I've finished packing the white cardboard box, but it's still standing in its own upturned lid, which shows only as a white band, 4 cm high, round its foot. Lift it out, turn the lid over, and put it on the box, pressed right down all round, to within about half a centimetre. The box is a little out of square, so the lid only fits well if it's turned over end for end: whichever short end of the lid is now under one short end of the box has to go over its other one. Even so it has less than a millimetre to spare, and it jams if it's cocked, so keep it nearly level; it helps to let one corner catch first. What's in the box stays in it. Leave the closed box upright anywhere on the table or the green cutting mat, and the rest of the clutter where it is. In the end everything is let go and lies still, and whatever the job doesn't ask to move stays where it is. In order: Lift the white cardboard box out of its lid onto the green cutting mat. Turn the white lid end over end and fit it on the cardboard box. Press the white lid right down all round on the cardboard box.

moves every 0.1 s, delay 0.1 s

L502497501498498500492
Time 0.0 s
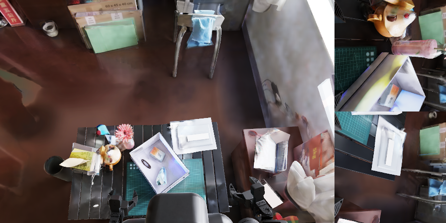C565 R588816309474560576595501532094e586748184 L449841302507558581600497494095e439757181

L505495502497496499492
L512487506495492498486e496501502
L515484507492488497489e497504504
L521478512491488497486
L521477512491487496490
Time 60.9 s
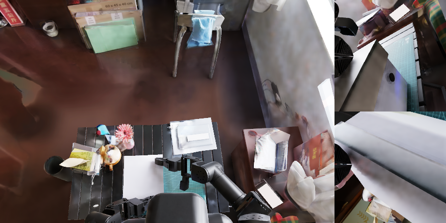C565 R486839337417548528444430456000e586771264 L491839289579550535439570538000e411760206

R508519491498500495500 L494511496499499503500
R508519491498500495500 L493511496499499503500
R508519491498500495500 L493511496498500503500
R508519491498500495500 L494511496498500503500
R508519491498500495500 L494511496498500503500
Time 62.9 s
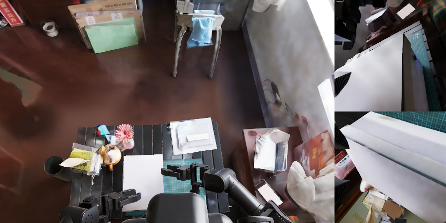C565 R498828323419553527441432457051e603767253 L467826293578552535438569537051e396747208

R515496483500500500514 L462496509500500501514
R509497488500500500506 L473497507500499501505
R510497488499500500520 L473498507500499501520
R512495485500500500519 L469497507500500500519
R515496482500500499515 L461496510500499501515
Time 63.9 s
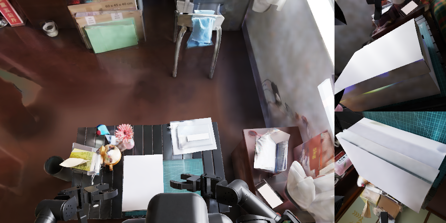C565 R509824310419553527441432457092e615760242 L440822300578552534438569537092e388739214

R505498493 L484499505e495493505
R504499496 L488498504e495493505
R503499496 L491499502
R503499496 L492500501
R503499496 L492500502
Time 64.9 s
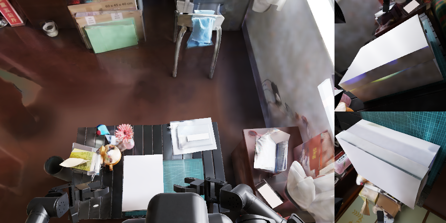C565 R512823305419553527441431457094e619757239 L431821302578552534438569537094e386736217

L498500501
hold
hold
R496501495500497500475 L504502496500499501475
R492502491500495500475 L508503492500499501475
R485504485500491499460 L517504485500500500460
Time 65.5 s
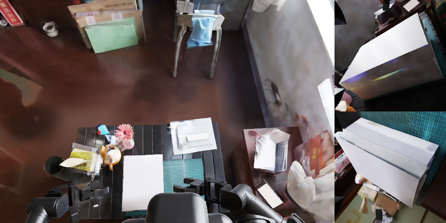C565 R511823304419553525442431456086e618757239 L431821302577553535437568537085e386736216

R479505480500487499464 L522505482500500500464
R477505479500486500460 L525506478499500500460
R477506479500486500464 L525506478499499500464
R477508478500488500465 L525508478500499500465
R477509479500490500477 L526510478500500500478
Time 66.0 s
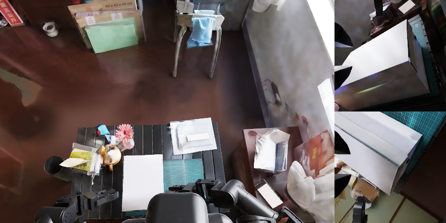C565 R501826294416553507453432444026e614761245 L442824292577554535436568536025e389736208

R477512478499495500479 L526516478499500500480
R478514479499498500488 L525519479499500500489
R486511484499499500495 L517514485500500500496
R491513489 L511513491
R493517493 L508518494
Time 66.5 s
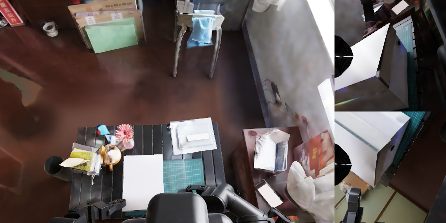C565 R492831285415553501457432441000e608765246 L452831283577554535436568536000e393739203

R494512492 L506513495
R498511496 L503510499
R499513500 L500511501
R499515499 L501512500e502506505
R499513500 L501510501
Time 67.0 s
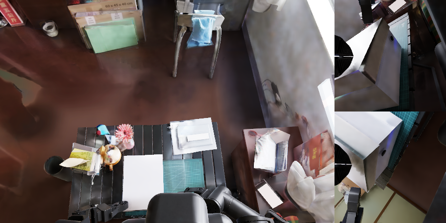C565 R491838284415553500457431442000e605767245 L454837282577554535436568536000e395743203

R499508500 L499509499
R500509499 L497510498
R501510499 L497511497
R502512499 L497512497
R503514498 L497513496
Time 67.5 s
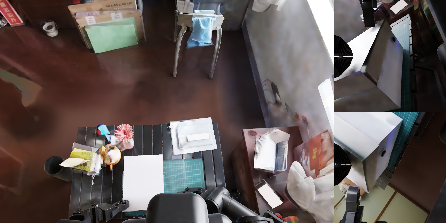C565 R489840284414551500458430442000e603768245 L455838283578551535438569537000e396745204

R504516498500500497500 L496514495498499503500
R506518497500500496500 L495516494498499503500
R500500500500500500500 L500500500500500500500
R500500500 L500500500
R503502499 L499502499
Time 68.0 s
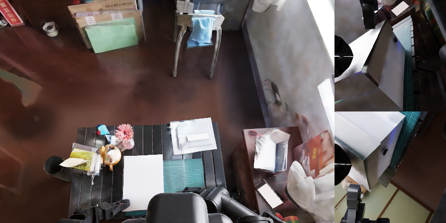C565 R488839285413549501460429441000e603768245 L456838284579550536439569539000e396745205

R503503499 L498502498
R502503499 L498501497
R502503499 L498502497
R502503499 L498502498
R502503499 L498502499
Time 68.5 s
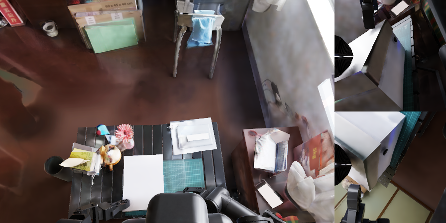C565 R488839285413549501460429441000e603768245 L455838284579550536438569538000e396745204

R502503499 L499502498
R502506499 L499502498
R502509499 L499502499
R502510499 L499501499
R502512499
R503514499
R503515499500500497500
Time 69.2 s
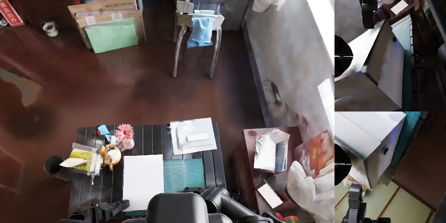C565 R488839285412547501462428441000e602769245 L455838283578551536438569538000e396745204

R500500500500500500500
R500500500
R500498500
R499498500
R499498500
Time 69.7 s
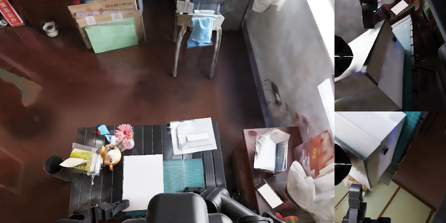C565 R488839285412547501462428441000e602768245 L455838284578551536438569538000e396745204

R499498500
R499498500
R499491500500500500514 L500495500500500500514
R499485501500500500505 L500488500500500500505
R503476508500500501526 L496479504501500499525
R507471514500500501522 L492472510501500499522
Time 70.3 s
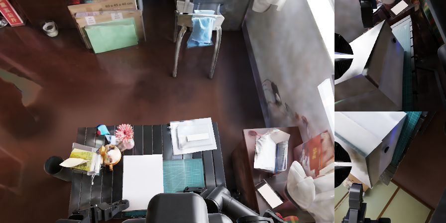C565 R488836285412548500461428442007e604767245 L454835283578551536438569537007e395743204

R513474524501500501540 L485476515501500500540
R516479529502500501534 L481482519501500500534
R516485528502500501524 L482486518501500500524
R516486528501500501538 L480487520501500500538
R517487529500500501531 L479488520501501499530
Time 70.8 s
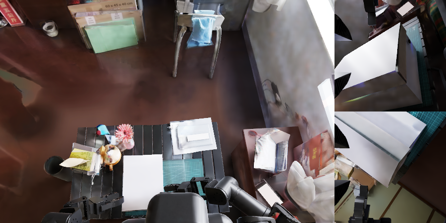C565 R496826295412547500462428442054e610763250 L446827290578551536438569537054e390737207

R519488532501500501522 L478488522501500500522
R516489528501500501522 L481489520501500500522
R514491523501501500516 L485490517501500499515
R510491518500501500511 L488492514501500499511
R508492514500500501505 L491493511501500500505
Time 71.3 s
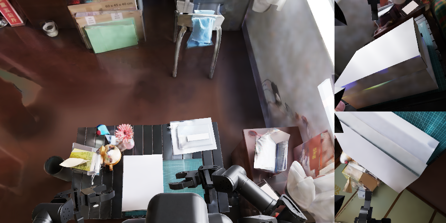C565 R505822307412547500461428442091e613760256 L437822298578551536438569537091e387736213

R506493513 L493494509
R504496510 L496495507
R503496508 L497495506
R502495506 L498495505
R502495506 L497495505
